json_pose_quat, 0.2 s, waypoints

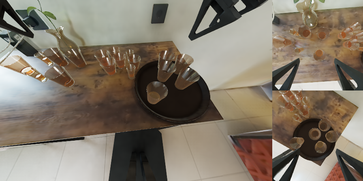R 460 -149 237, 29 22 -93, 62 -79 1, 99. L 463 397 222, 39 2 -92, 5 -100 0, 99. Base. Camera 216 26 327, 50 1 -86, 2 -100 0
{"right": {"position": [0.460, -0.149, 0.237], "rotation": [0.057, -0.929, -0.321, -0.174], "gripper": 0.099}, "left": {"position": [0.463, 0.397, 0.222], "rotation": [0.007, -0.980, -0.023, -0.198], "gripper": 0.099}, "base": [0.000, 0.000, 0.000]}

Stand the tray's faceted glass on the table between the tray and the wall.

{"right": {"position": [0.461, -0.155, 0.210], "rotation": [0.068, -0.926, -0.323, -0.184]}}
